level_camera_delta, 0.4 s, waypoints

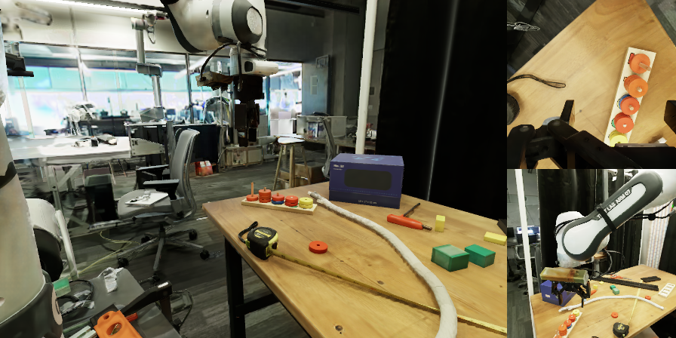R -17 88 699, -4 100 3, 24 -2 97, 81. Camera 276, -1 21 98, 100 2 0

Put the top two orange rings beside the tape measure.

R529567556495520495500
